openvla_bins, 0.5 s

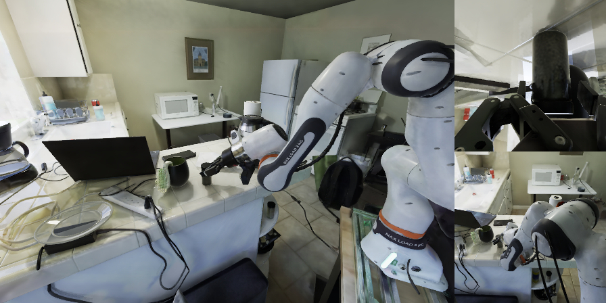R -87 78 753, -76 41 50, -34 39 -85, 64. Camera 771, 1 -91 -42

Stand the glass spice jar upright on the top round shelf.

128 128 128 128 128 128 185
